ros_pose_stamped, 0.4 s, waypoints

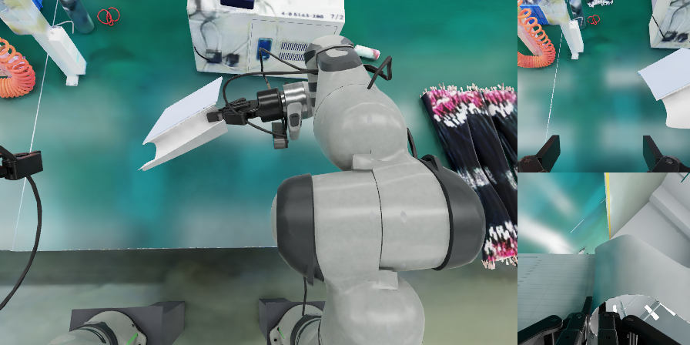R 522 -12 315, -13 97 -18, -72 4 70, 11. L 352 307 501, 50 0 -86, 0 -100 0, 88. Camera 163 -54 1047, 28 -9 -96, -2 -100 8
right_pose: {position: {x: 0.5219, y: -0.0121, z: 0.3149}, orientation: {x: -0.339, y: 0.690, z: 0.606, w: 0.204}}
right_gripper: {position: 0.0107}
left_pose: {position: {x: 0.3525, y: 0.3074, z: 0.5009}, orientation: {x: 0.965, y: 0.001, z: 0.260, w: 0.000}}
left_gripper: {position: 0.0882}

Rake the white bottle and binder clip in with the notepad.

right_pose: {position: {x: 0.5109, y: -0.0461, z: 0.3429}, orientation: {x: -0.411, y: 0.746, z: 0.510, w: 0.122}}
right_gripper: {position: 0.0000}
